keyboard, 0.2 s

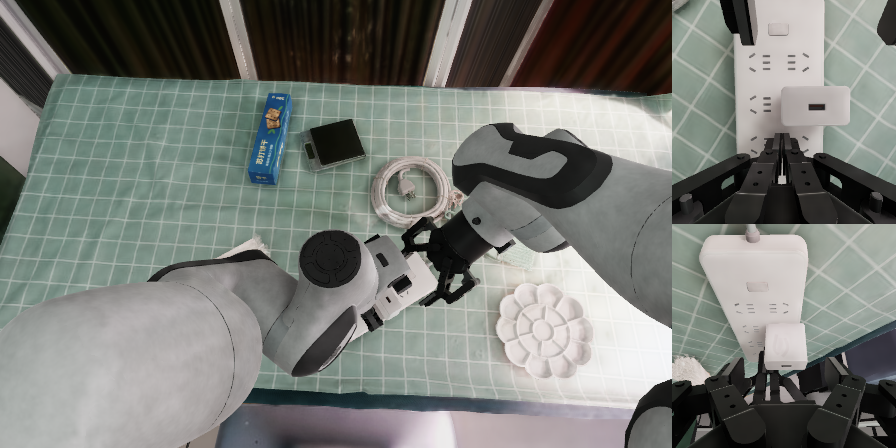R 123 757 220, -60 71 -36, 51 0 -86, 72. L 37 803 194, 15 99 9, 51 0 -86, 1. Camera 860, -1 92 40, 100 1 0

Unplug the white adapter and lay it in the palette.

R> a13 f18 s8 L> s1 x1
